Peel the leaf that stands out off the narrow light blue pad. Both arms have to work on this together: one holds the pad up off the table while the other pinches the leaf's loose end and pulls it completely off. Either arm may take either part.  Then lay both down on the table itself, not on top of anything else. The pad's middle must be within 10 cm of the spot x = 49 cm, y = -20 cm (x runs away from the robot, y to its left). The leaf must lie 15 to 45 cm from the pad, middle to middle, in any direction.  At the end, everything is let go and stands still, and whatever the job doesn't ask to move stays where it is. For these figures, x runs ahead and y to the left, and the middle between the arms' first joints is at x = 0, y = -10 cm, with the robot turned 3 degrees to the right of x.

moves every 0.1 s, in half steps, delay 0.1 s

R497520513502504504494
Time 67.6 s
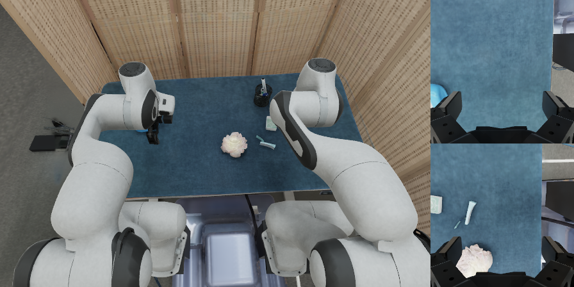C562 R567710367501600498499498400085e566625250 L441711368499600500498500400085e441625250

R493540525501506508494
R488584544502512517483
R483622560500518523489
R479658572498522529477
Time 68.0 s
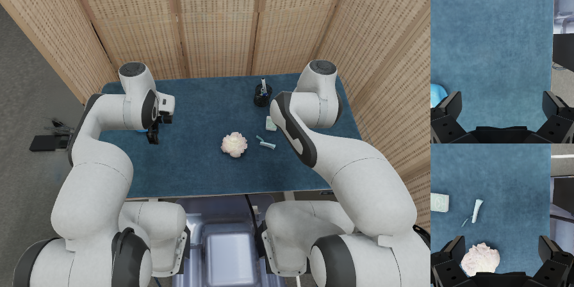C562 R566716372496600503496503400068e567623256 L441711368499600500498500400085e441625250

R476678578498524532487
R476690578497524533475
R480694574497522533486
R487686561498520529486
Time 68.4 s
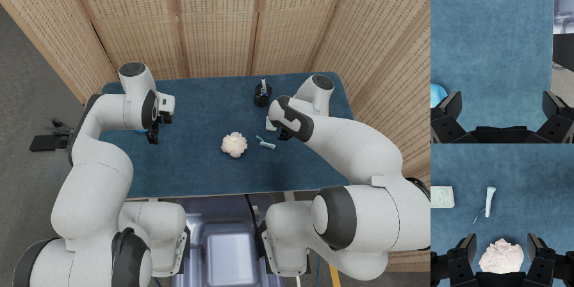C562 R562740383479597507482503402044e568618278 L441711368499600500498500400085e441625250

R493678553497520526500
R498650542498514516500
R500628536498508509500
R500594528499504504500
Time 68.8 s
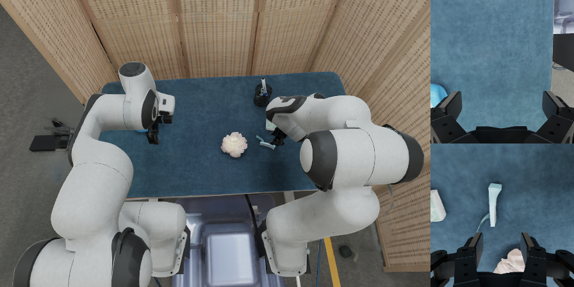C562 R561765389468594509473500404041e567620305 L441711368499600500498500400085e441625250

R500568523
R499540517
R497522513
R495512509
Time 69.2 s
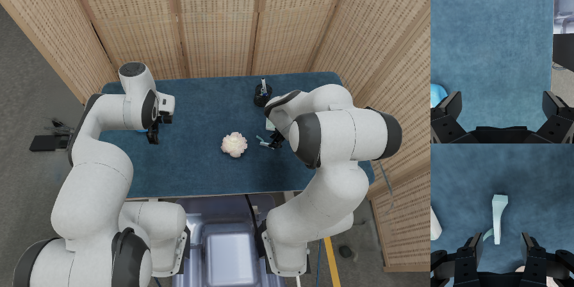C562 R562770390467594509473500404041e565622314 L441711368499600500498500400085e441625250

R495510506
R496510505
R498510503
R500510503
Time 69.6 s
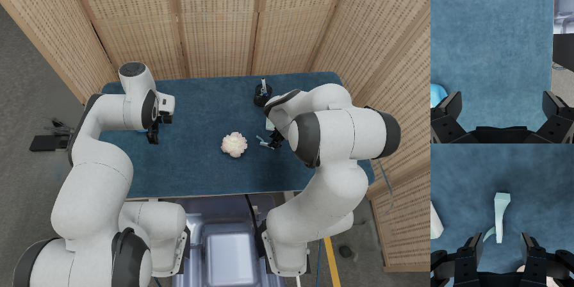C562 R561770391467594510473500404041e565623315 L441711368499600500498500400085e441625250

R500508503
R500506503
hold
hold
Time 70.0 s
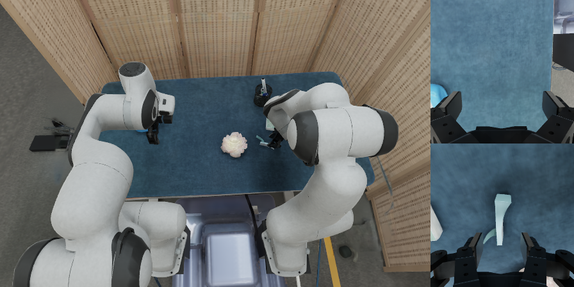C562 R561772391467594509473500404041e564623316 L441711368499600500498500400085e441625250

hold
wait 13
R497510500
R493524502
R495540503500500500495
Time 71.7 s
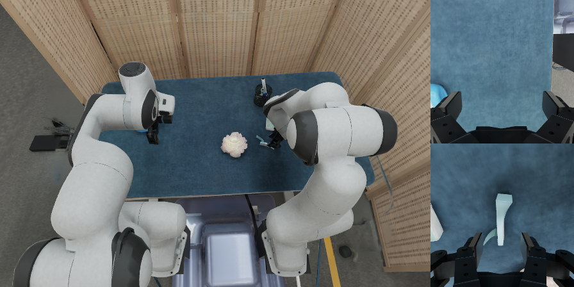C562 R560772392466594511472501404041e564624317 L441711368499600500498500400085e441625250

R498556503498498499495
R502562501497498498495
R506560505
R507548508
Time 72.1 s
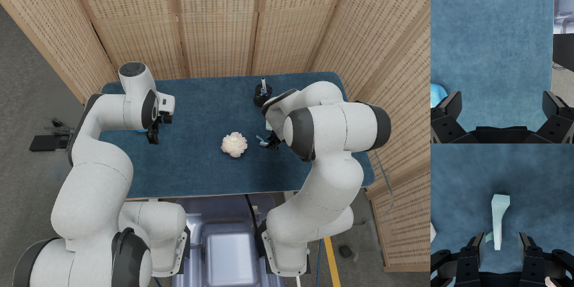C562 R559778390467594510473501404036e563626321 L441711368499600500498500400085e441625250

R507536511
R507524511
R508516509
R508512509
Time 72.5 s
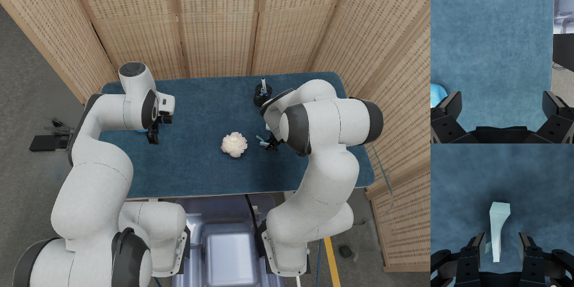C562 R559780391467594510473500404036e562627324 L441711368499600500498500400085e441625250

R508510506
R506510505
R505510504
R502508501
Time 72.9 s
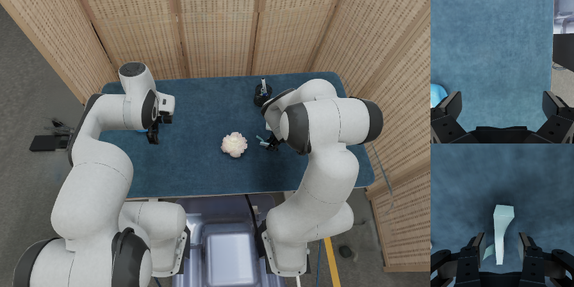C562 R560781392467594510473500404036e563628326 L441711368499600500498500400085e441625250

R499504502
hold
hold
R500496500
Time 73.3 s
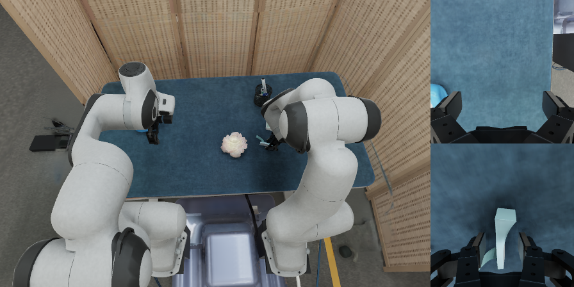C562 R560782392467594510473500404036e563628326 L441711368499600500498500400085e441625250

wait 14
R498496499
R498496499
hold
R498500496
R498500496
R499500494
R499500494
R499500494498500499464
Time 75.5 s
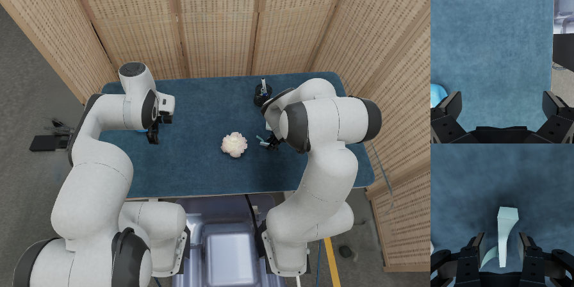C562 R560782392467594510473500404036e563628326 L441711368499600500498500400085e441625250

R498500496498500499464
R498500496498500499466
R498500499500500500481
R498500499500500500491
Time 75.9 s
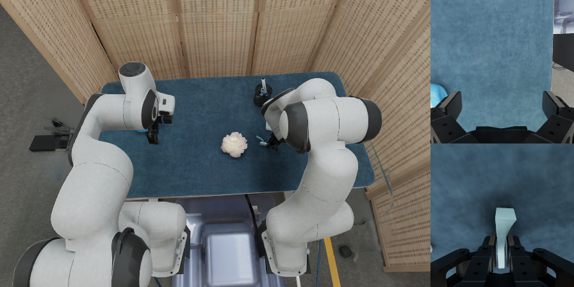C562 R560782392467594510473500404010e563628326 L441711368499600500498500400085e441625250

R498500499500500500491
R498500499500500500491
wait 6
R499492502 L513508516501502496500
R499486502 L528514530501504493500
R496466505 L557528557501508486489
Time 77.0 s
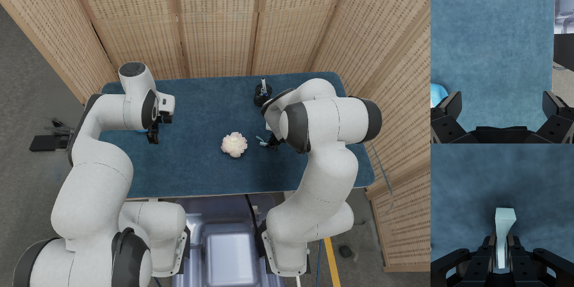C562 R560781392467594510473500404010e563628325 L442711369499600502498502400085e440624251

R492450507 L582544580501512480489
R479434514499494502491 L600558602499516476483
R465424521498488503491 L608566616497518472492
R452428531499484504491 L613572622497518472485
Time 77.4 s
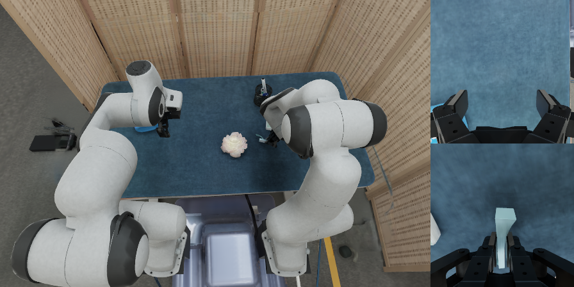C562 R557774394466594509474501403010e563625320 L454716380510599505493506400066e439621262

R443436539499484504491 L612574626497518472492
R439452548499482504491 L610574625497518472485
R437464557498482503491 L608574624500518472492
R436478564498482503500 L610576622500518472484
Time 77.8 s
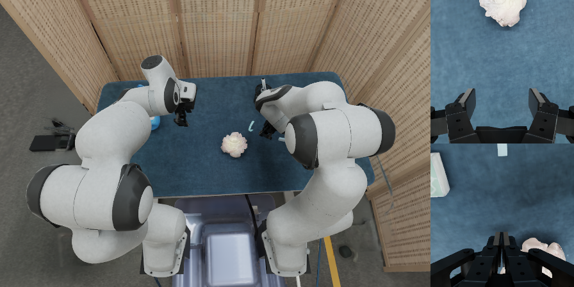C562 R547764399462592508482501402001e562623315 L471725397525597505486508401050e441618285

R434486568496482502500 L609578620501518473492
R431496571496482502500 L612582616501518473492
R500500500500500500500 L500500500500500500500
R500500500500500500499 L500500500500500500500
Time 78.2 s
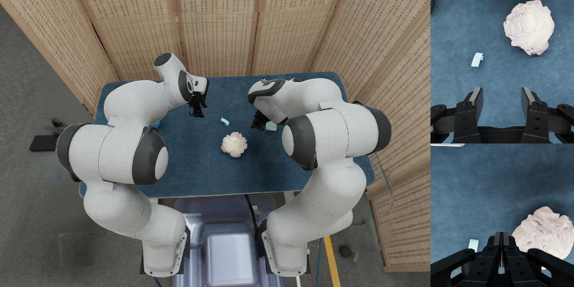C562 R538758406459591506489502401001e561623315 L484735411536593503480511403040e445619303

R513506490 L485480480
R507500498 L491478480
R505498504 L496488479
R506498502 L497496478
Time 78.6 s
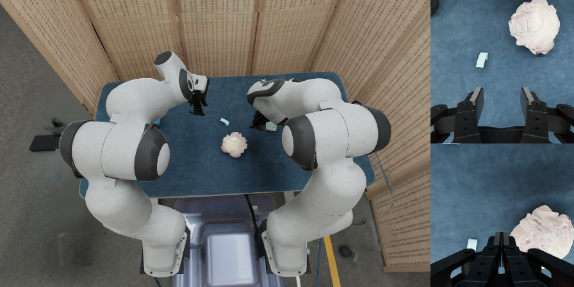C562 R538758405459591506488502401001e561623315 L483733411536593505481512403040e445619304

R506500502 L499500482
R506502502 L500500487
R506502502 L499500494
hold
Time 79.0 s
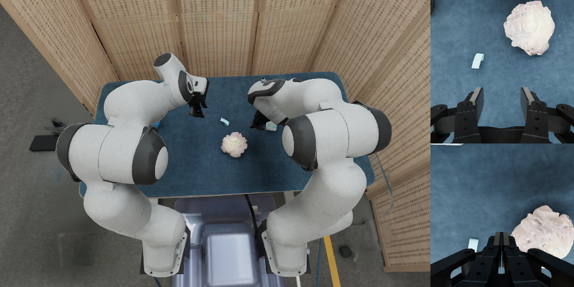C562 R539758405459591507488502401001e561623315 L483733408536593504481511403040e445619302

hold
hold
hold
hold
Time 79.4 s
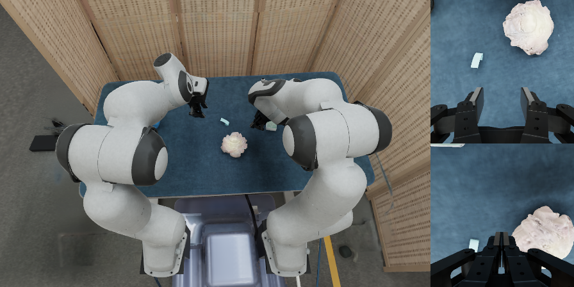C562 R539758405459591507488502401001e562623315 L483733408536593504481511402040e445619302

hold
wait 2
R524500496499500489514 L504512511497502495500
R546498490496500479506 L507526521494504488500
R589494481492502458519 L515554540489508479500
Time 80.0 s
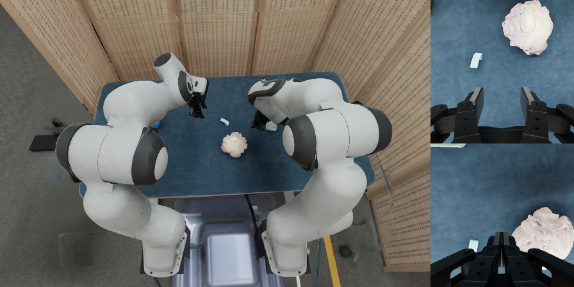C562 R541759405463593506490502401014e562623314 L483733407536593502481510402040e445620304

R619488472491506444507 L521580560486512469500
R640486465491510434529 L525608578483516464500
R600484470496508453517 L520594572487512472500
R606488466497508449516 L522602579486512469500
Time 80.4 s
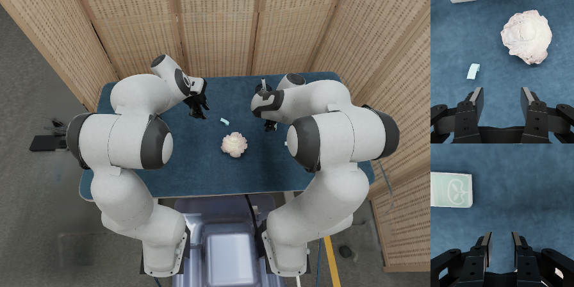C562 R560758401493600500488499401035e564622312 L485742412548587493477505403040e447624316

R623498464494506439512 L532602579486512463500
R649508460491510427510 L541608581485514455500
R649524460490510426509 L545612579483514454500
R640538465492510430500 L549616574485514455500
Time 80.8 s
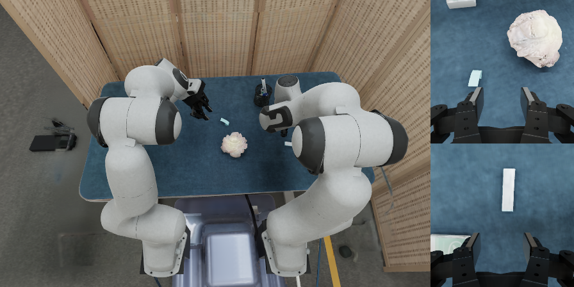C562 R584759395531595496486500401047e566621311 L489757419562576479470498405040e448637336

R603558479493508448500 L551602561490510461495
R571576490496506463500 L552586551495506471495
R543572501496504479500 L547558537500502477500
R526560513500502487500 L540534529504500482500
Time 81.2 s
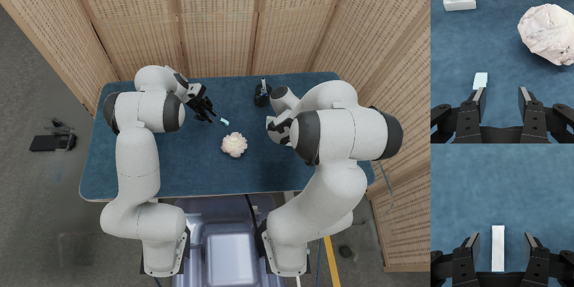C562 R594767389546588491484498401047e565624317 L495771423568568472465496406036e448648349

R515538522502502491500 L527512524504498485500
R512518527503500492500 L517504521506498487500
R510508526505500494500 L511502521504496488500
R509504525505500494500 L511504519504496488500
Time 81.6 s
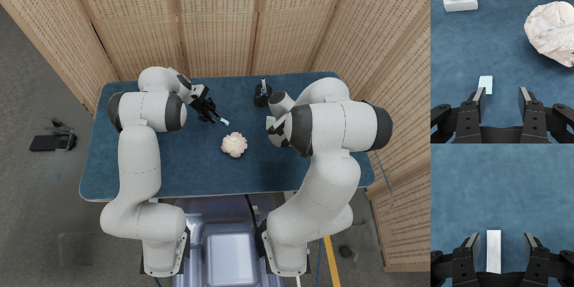C562 R595770390547588490484498401047e564625321 L496771424568567472465496406036e448651351

R507504521505502494500 L509504517504496488500
R507504521505502494500 L509504517504496488500
R505506517504500495500 L507508513503498490500
R503508512 L504508511502500494500
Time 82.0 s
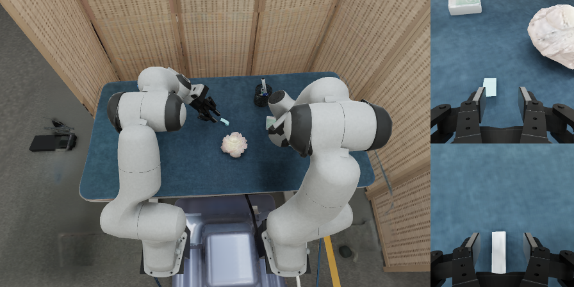C562 R596770392549587492484500401047e564626322 L497771425571565473466499406036e447651351

R502508507 L502508507
R500504503 L503504505
hold
L501496498
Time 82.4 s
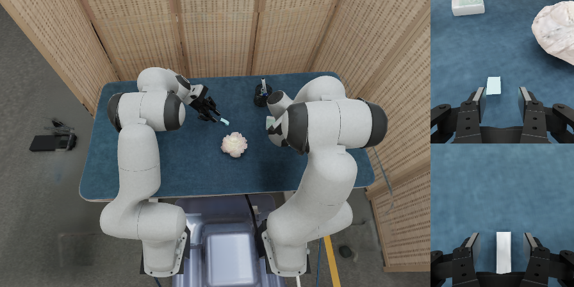C562 R596771393550587492484500401047e563627323 L498772426572564474466500406036e447653352

R498496499 L500496497
R500496497 L498498496
R500496497 L498498496
R500496497 L498498496
R500496497 L498498496
R500496497 L498498496
R500496497 L498498496
R500496497 L498498496
R500496497 L498498496
R500496497 L498498496
R500496497 L498498496
R500496497 L498498496
R500498497 L498498496
R500498497 L498498496
R499500494
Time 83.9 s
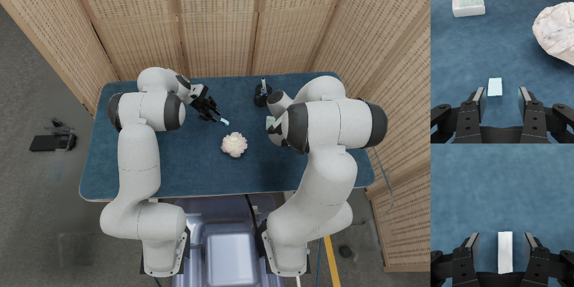C562 R596771393549587493484501401047e563627323 L498771426572564474466500406036e447653352

R499500494
R499500494
R501500496
hold
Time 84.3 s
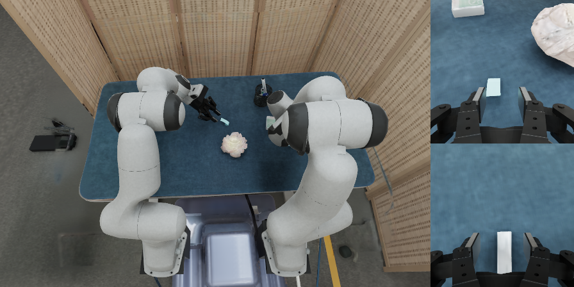C562 R596771393549587492484500401047e563626323 L497771426572564474466500406036e447653352

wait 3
R503508500 L502504507
R506518499 L502508514
R508532499500500500495 L513520513
R512546501500500500495 L526532513
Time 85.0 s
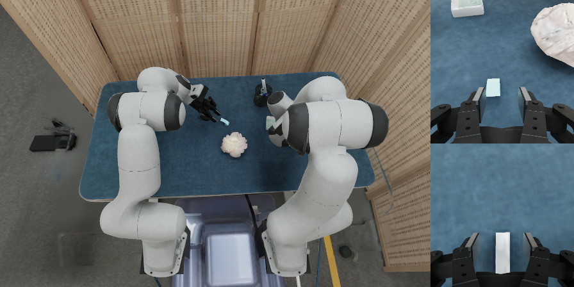C562 R596772392549587493485500401044e564627324 L498771426572564473465499406036e447653352

R510554503500500500493 L534540509
R508560506 L538546507
R505558507 L537542509
R503552510 L531536512
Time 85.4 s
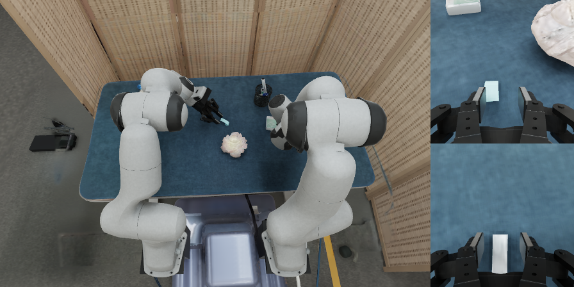C562 R597777390549587493485500401040e563628326 L502776424570565472464499407036e449654353

R503542512 L525528517501496496500
R505534517 L521522519501496496500
R505526519 L517516521504496495500
R507522521 L515514522504496495500
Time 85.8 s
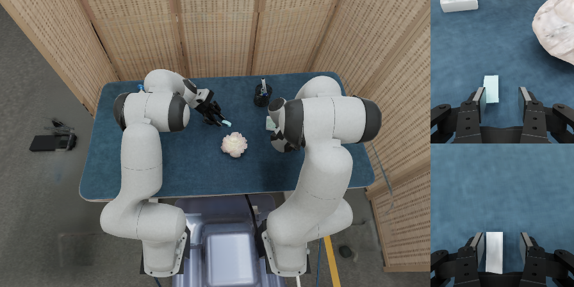C562 R597779390548587492485499401040e563630328 L503777423570566472464498407036e450655353

R505520522 L513512523504496495500
R505520522 L514512521502496494500
R505520519 L512512520502496494500
R503518512 L512512520502496494500
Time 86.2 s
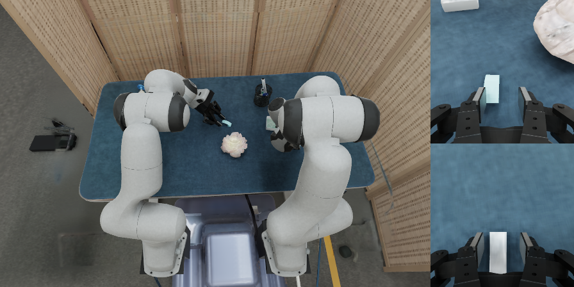C562 R597780392549587493485500401040e562631330 L503777424570565472465499407036e450655353

R502512507 L511512519
R499504502 L506510515
R498496499 L503506510
R497492498 L498500506
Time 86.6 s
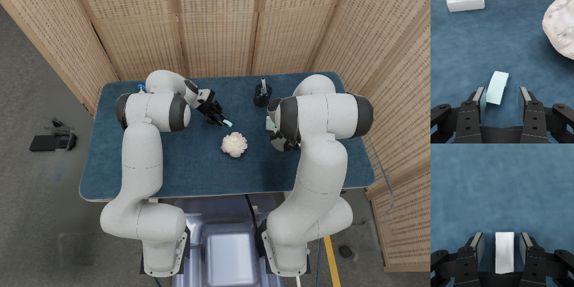C562 R598783393550587492484500401040e562633333 L505779426572565474465500406036e450657354

R497492498 L496496502
R497492498 L497494500
R497492498 L500494497
R497492498 L501496496
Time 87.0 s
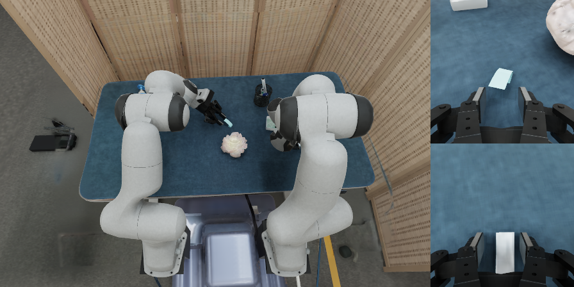C562 R598783393550587492484500401040e562633333 L504779427572564474466501406036e449658355

R497492498 L502496494
R497492498 L499496494
R497494495 L499496494
R498496493 L498496496
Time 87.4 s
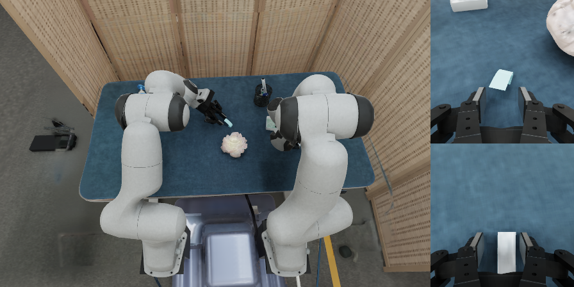C562 R598782393549587493485501401040e562632332 L505779426572564474466501406036e449658355

R499498492 L498496496
R497500490 L498496496
R499500492 L498496496
R499500494 L498496496
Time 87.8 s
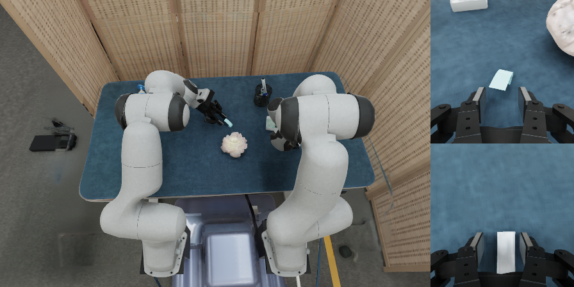C562 R597782393549587493484500401040e562632332 L505779426572564474466501406036e449658355

L498498496
L498498496
L498500496
L497500495
L498500496
L498500496
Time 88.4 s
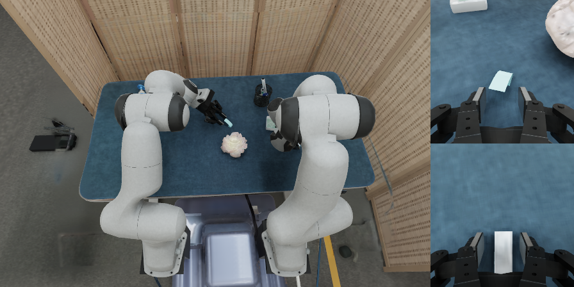C562 R597782392549587493484500401040e562632332 L505779426572564474466500406036e449658355

hold
hold
hold
hold
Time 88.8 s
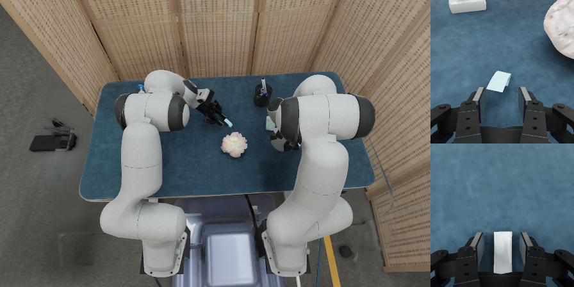C562 R597782392549587492484500401040e562632332 L505779426572564474466500406036e449657355

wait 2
L500502500500500503517
L500502500500500503517
L500502500500500503515
hold
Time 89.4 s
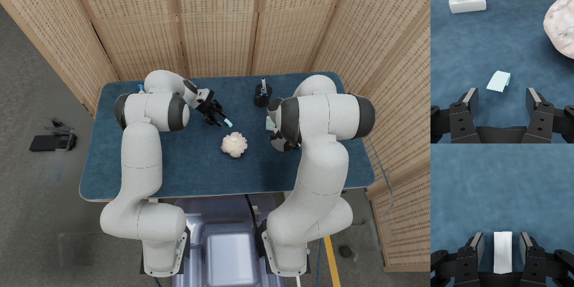C562 R597782392549587492484500401040e562632332 L505779426572564474466500406052e449657355

hold
hold
hold
hold
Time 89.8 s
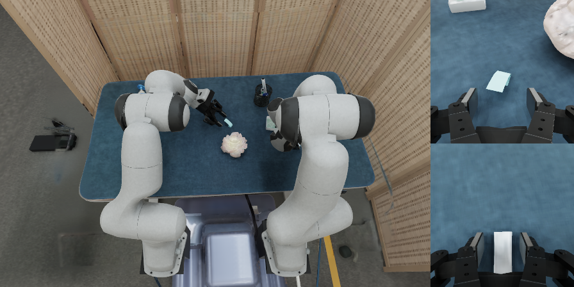C562 R597782392549587492484500401040e562632332 L505779426572564474466500406053e449657355

hold
hold
hold
L502500501500504500500
L502498501500508500500
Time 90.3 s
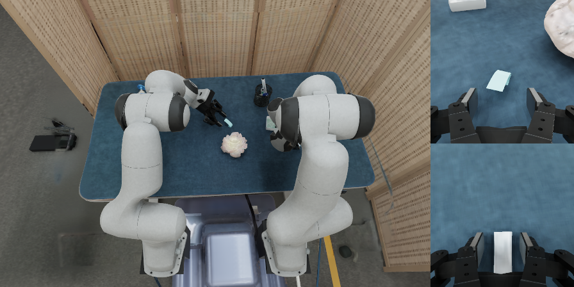C562 R597782392549587492484500401040e562632332 L505779426572565474465500406053e450657354

L509496502498518499500
L516492505498530499500
L521492509498534496500
L524500514498536496500
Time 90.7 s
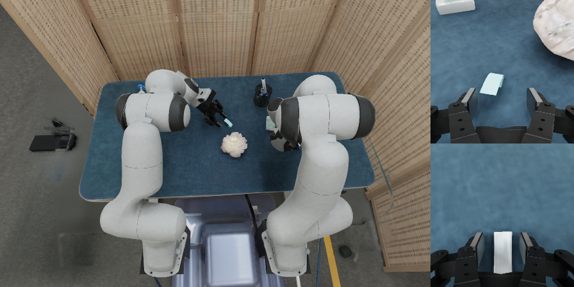C562 R597782392549587492484500401040e562632332 L506776424566566464453500412053e451658355

L522512515498532496495
L520522513498530496495
L516524512498522496495
L514524511498516496500
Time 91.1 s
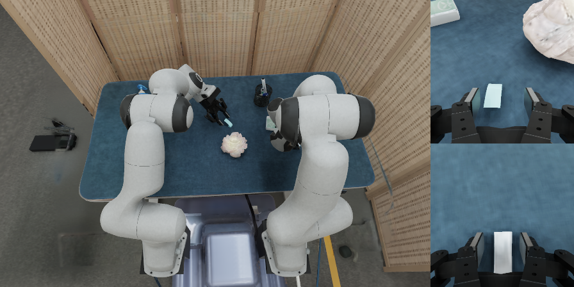C562 R597782392549587492484500401040e562632332 L508776424561566456442499418048e452662357

L510520510498510496500
L508516509498508496500
L505514509499506494500
L505512509499504494500
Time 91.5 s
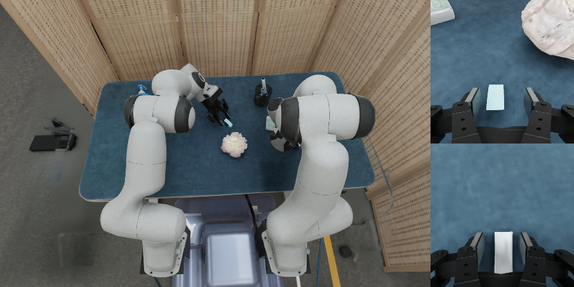C562 R597782392549587493484500401040e562632332 L509777424559566454440499420047e453664358

L504512508499504494500
L504512508499504494500
L504512508499504494500
L504512508499504494500
L504510508499504494500
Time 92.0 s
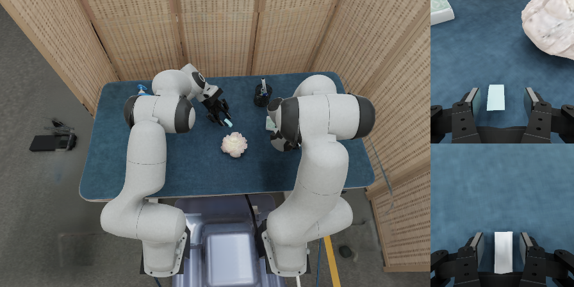C562 R597782392549587493484500401040e562632332 L509778424560566454439499420047e453665358

L504508508
L501504506
L499500504
L499494502
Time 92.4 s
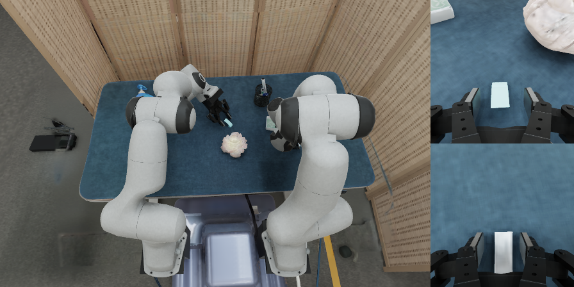C562 R597782392549587493485500401040e562632332 L510780425560565453438500422047e453668359

L497492500
L498494499
L498496496
L500496497
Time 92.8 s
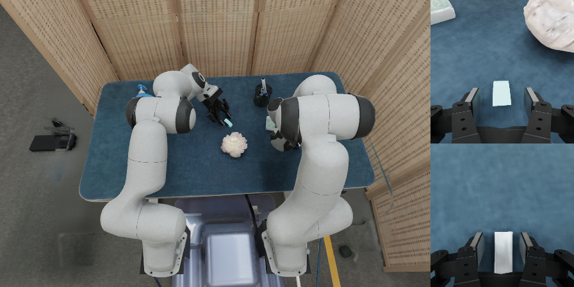C562 R597782392549587493485500401040e562632332 L509779425560565453438500421047e453668359

L501496496
L501496496
L501496496
L501496496
L500496497
L498498496
L498498496
L498498496
L500498497
hold
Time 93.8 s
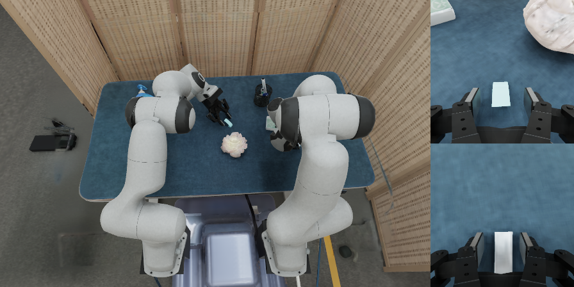C562 R597782392549587493485500401040e562632332 L509779425560564453438500421047e453668359

hold
hold
hold
hold
R500500500500500500461 L500502503500498500469
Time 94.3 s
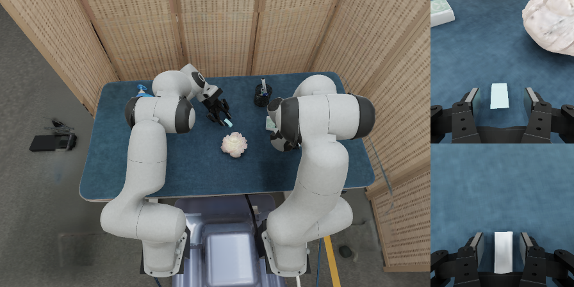C562 R597782392549587493485500401040e562632332 L509779425560564453438500421047e453667359

R500500500500500500461 L500502503500498500469
R500500500500500500462 L500502503500498500472
R500500500500500500478 L502502501500500500488
R500500500500500500482
